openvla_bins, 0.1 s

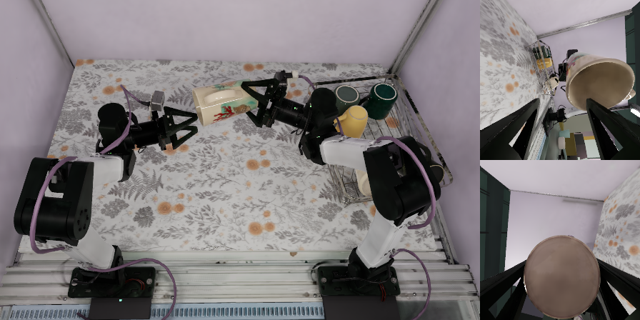R 11 -155 856, -93 -36 2, -11 35 93, 79. L -117 -89 873, 95 -24 20, 12 -33 -94, 71. Camera 939, 4 -51 -86

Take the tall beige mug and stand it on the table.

128 128 128 129 128 128 105 131 127 129 129 128 128 197
